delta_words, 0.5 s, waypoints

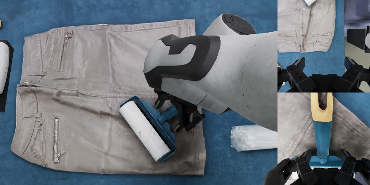R 75 836 241, -32 91 -25, 60 -1 -80, 65. L -247 553 172, 1 100 0, -1 0 -100, 85. Camera 869, 0 94 34, 100 0 0

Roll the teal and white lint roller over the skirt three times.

R right 1 down 8 away 4 tipaway 1 tipright 1 open 1
